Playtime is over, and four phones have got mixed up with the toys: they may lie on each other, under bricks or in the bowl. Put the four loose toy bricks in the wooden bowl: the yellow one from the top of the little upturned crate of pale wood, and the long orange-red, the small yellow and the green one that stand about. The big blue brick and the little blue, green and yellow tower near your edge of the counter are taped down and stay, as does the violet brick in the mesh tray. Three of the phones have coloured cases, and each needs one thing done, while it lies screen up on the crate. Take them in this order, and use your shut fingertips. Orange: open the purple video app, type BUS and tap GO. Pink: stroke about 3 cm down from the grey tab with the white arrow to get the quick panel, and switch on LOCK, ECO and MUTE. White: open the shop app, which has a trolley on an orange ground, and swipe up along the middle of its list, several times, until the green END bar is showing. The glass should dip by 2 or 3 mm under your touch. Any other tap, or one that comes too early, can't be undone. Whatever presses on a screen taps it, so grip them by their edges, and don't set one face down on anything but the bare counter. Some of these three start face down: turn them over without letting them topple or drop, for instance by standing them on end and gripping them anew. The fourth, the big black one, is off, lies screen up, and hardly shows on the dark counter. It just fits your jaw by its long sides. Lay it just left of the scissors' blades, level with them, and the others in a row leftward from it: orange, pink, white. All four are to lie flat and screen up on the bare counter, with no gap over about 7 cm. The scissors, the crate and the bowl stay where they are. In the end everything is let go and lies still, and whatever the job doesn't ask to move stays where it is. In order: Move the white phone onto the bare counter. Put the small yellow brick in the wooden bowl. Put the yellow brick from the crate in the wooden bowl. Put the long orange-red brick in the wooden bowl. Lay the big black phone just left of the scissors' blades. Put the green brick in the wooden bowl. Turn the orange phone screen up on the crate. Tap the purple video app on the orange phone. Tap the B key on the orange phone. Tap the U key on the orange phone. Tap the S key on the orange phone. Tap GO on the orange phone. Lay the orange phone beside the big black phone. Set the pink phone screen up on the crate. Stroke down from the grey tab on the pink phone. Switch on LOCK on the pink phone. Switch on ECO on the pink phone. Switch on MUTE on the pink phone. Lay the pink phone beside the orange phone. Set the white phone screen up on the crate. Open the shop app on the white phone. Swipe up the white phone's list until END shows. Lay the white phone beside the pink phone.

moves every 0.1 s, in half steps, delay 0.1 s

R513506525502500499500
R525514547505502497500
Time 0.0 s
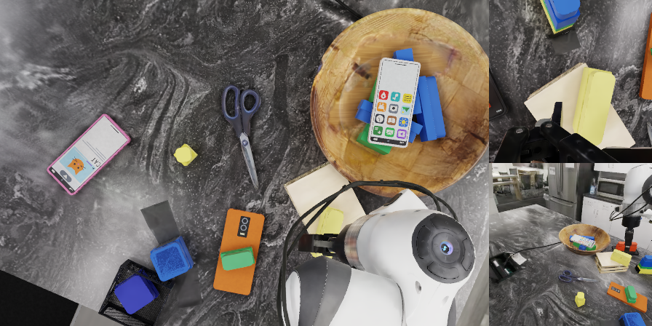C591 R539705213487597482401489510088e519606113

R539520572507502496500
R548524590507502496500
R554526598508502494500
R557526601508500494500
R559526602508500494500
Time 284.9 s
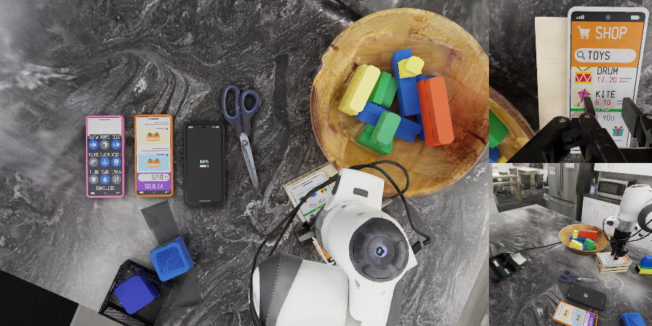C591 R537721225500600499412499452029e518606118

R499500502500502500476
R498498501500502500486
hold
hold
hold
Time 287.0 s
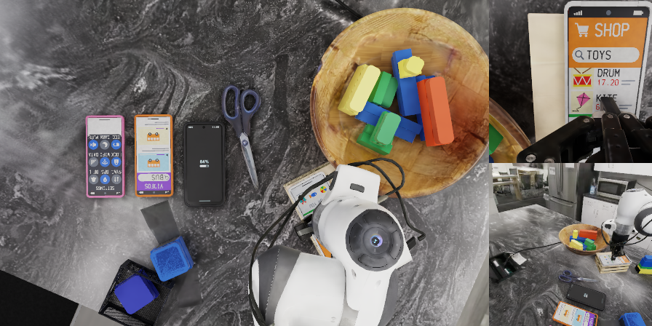C591 R537725225499600497411498454000e518606121

R536516438
R535516433
R530516444503496497500
R522518454503496497500
R519504466503494497500
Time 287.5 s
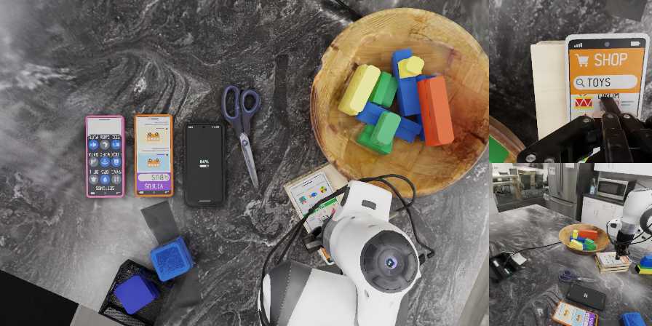C591 R540725219498600498410498456000e518606116

R515492471503494497500
R514480475503494497500
R513468477503494497500
R507470492503494497540
R503474503503494497540
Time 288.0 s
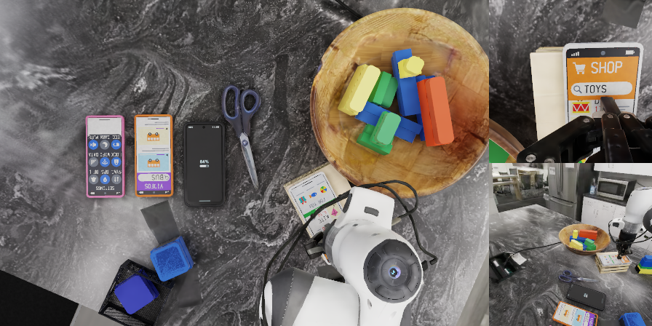C591 R540723218498600498411498455001e517606113

R500482513501494496540
R499490510501494496540
R497496510501496496540
R497502511499496498540
R495504515499496498540
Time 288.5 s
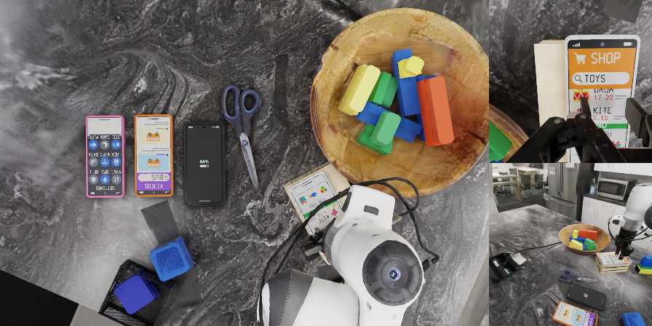C591 R540720219499600500411499454046e517606112

R495506517499498498537
R494508519499498498528
R495506517499498498518
R498506514501498498508
R500504508
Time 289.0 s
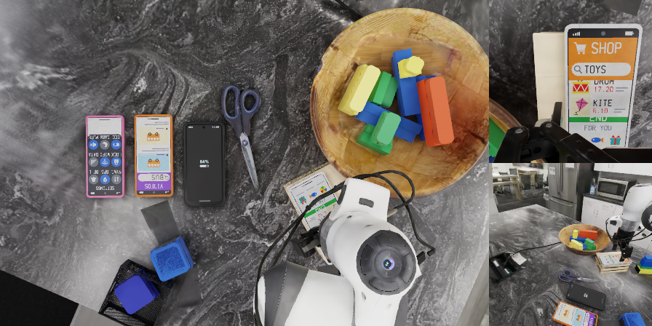C591 R538721222499600499411499454088e517606114

R503502505
R503502505
R503502505
R501502504
R503502503
R503502503
R505502504
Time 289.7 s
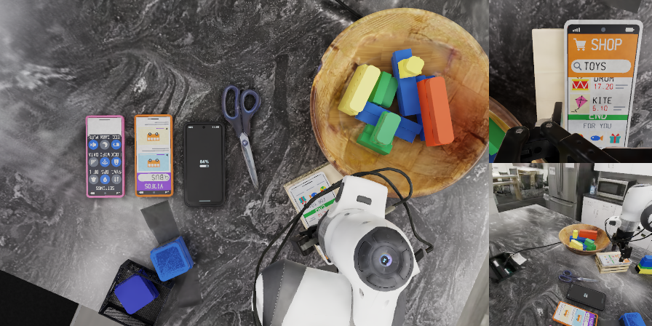C591 R538721222499600499412499453088e517606115

R506502502
R504502499
R504502499
R505500497
R505500497
R503500497
hold
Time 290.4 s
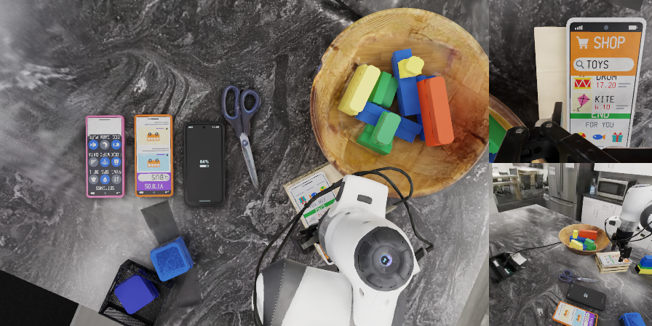C591 R538721223500600500412499453088e517606116

hold
hold
R497500503500500500460
R495502509500500500460
R492502514500500500460
R491502516500502500460
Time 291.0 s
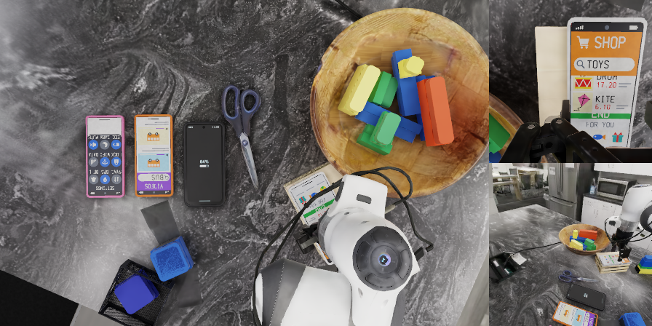C591 R538721223500600500412500453070e517606116

R493502515500502500460
R497500511498502499460
R499498510498500499460
R500498508500500500466
R500498508499500502476
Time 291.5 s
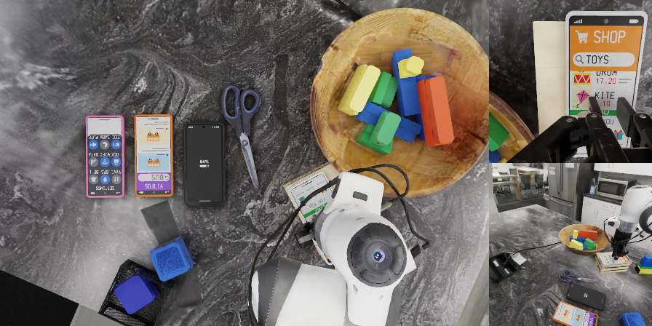C591 R537722224501600500412500453019e517606117

R498498506499500502486
R499498504
hold
hold
hold
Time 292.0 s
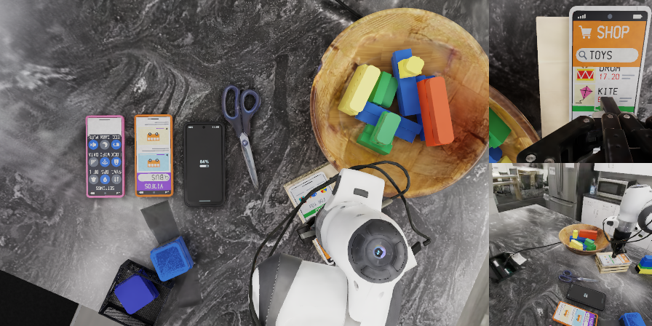C591 R537722225501600500412501453000e518606118

R497500497
R497500497
R497500497
R497500497
R497500497
R496498499
R496498499
R496498501
hold
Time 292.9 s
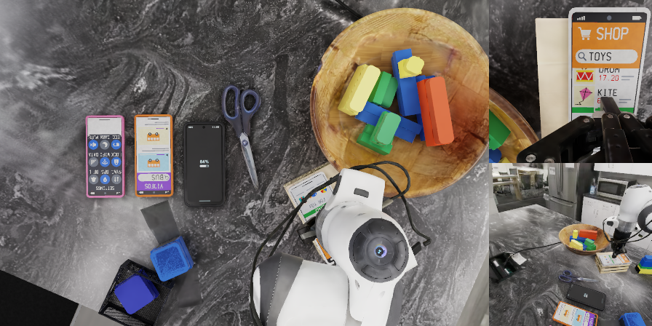C591 R537722225500600499412500453000e518606118

hold
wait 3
R501506498
R501514498
R501522498
R501532498
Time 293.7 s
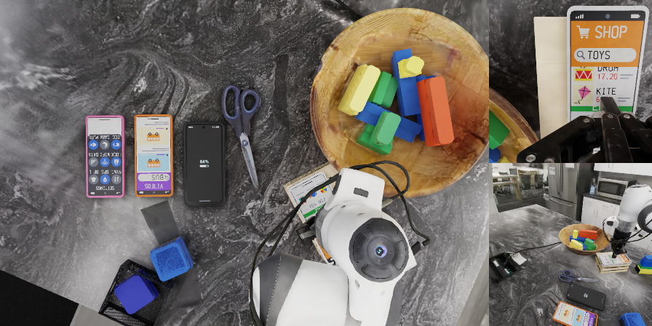C591 R537722225500600499412499453000e518606118

R500536500
R501538502
R501532504
R501526504
R506522495
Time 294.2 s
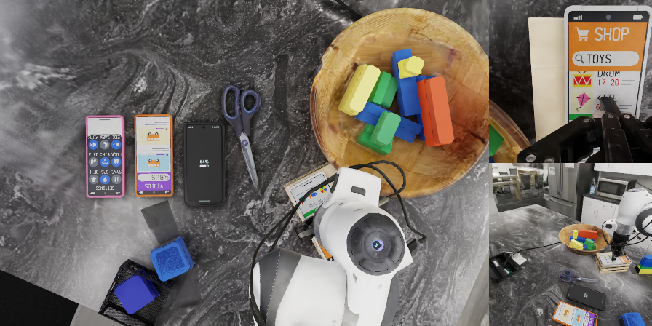C591 R537725225499600498412498453000e518606120

R510522486
R514522481
R516522476
R518520474
R518522470
